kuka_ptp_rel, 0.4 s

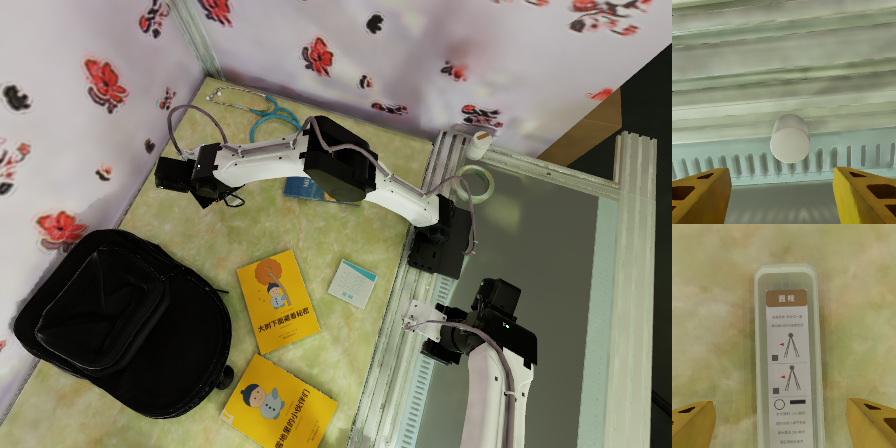R joints 14 138 115 -47 22 44, 542 -238 47, 39 -29 -87, -57 -82 2, 65. L joints -102 118 90 -64 -10 -97, -48 -73 58, 17 1 -99, -8 -100 -2, 51. Camera 148 -12 766, 11 -30 -95, -94 -33 0

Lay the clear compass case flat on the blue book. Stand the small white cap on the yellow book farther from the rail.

R: PTP_REL {A1 -0.92, A2 2.11, A3 -1.55, A4 3.84, A5 -0.72, A6 -1.16}
R: GRIP(64.4)
L: PTP_REL {A1 -0.04, A2 1.60, A3 -2.58, A4 4.17, A5 0.01, A6 0.01}
L: GRIP(50.0)
